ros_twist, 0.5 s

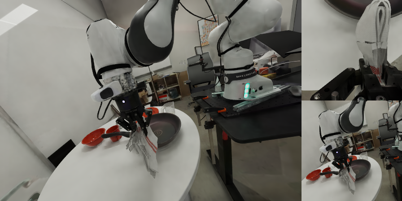R 506 301 175, 1 0 -100, -100 -6 -1, 19. Camera 376 574 380, 20 -93 -30, -95 -11 -30

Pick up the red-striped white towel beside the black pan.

twist: {linear: {x: 0.027, y: 0.046, z: -0.116}, angular: {x: 0.00, y: 0.00, z: 0.00}}
gripper: {position: 0.000}
